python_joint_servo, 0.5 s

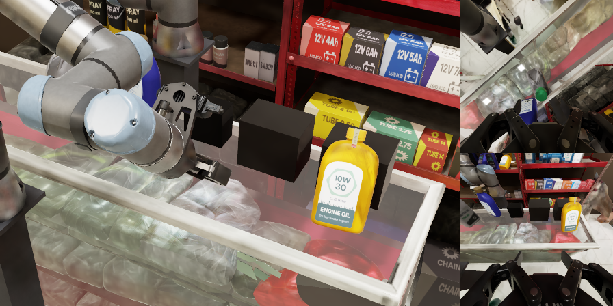R joints -88 -89 -117 -62 132 -88, 451 -327 229, 0 67 -74, 100 0 0, 87. L joints -167 -76 -115 -79 90 52, -44 -12 249, -1 0 -100, -78 63 0, 88. Camera 838 -1043 894, -33 72 -61, 90 44 3
right.servo_j([-1.534, -1.561, -2.046, -1.075, 2.304, -1.529])
right.gripper.move(0.087)
left.servo_j([-2.908, -1.318, -2.010, -1.384, 1.566, 0.909])
left.gripper.move(0.088)

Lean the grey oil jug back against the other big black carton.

left.servo_j([-2.922, -1.313, -2.023, -1.382, 1.572, 0.924])
left.gripper.move(0.087)
